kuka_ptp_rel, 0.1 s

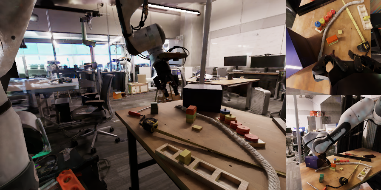R joints -9 30 34 -100 -43 104 -41, 593 108 114, -5 -48 -88, -99 12 0, 55. Camera 71 -308 258, 62 75 -21, 77 -64 -3

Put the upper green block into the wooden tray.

PTP_REL {A1 -1.68, A2 -1.27, A3 1.25, A4 -2.23, A5 3.30, A6 3.76, A7 3.61}
GRIP(55.4)
